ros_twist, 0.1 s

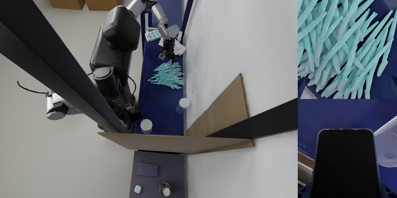R 82 -254 83, 61 10 -78, 46 -85 25, 81. L 328 261 134, 2 -18 -98, -80 59 -12, 102. Camera 235 -549 1176, -3 39 -92, 100 8 0

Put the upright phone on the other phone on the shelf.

right_twist: {linear: {x: -0.202, y: -0.190, z: -0.016}, angular: {x: -0.03, y: 0.19, z: -0.50}}
right_gripper: {position: 0.040}
left_twist: {linear: {x: 0.000, y: 0.000, z: 0.000}, angular: {x: 0.00, y: 0.00, z: 0.00}}
left_gripper: {position: 0.103}
